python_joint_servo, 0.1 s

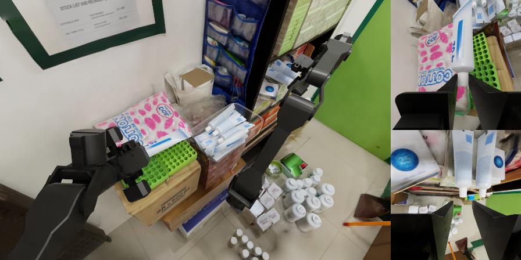R joints -78 129 126 -60 -20 -80, 165 -748 156, 42 -36 -84, 2 -92 40, 29. L joints -42 69 57 -29 11 61, 245 -29 200, 42 -63 -65, -80 7 -59, 14. Camera -65 10 663, 48 -38 -79, -63 -78 0
right.servo_j([-1.368, 2.249, 2.199, -1.039, -0.341, -1.389])
right.gripper.move(0.029)
left.servo_j([-0.726, 1.208, 0.988, -0.508, 0.186, 1.058])
left.gripper.move(0.014)

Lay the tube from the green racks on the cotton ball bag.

right.gripper.move(0.030)
left.servo_j([-0.605, 1.407, 1.165, -0.526, 0.272, 1.082])
left.gripper.move(0.000)
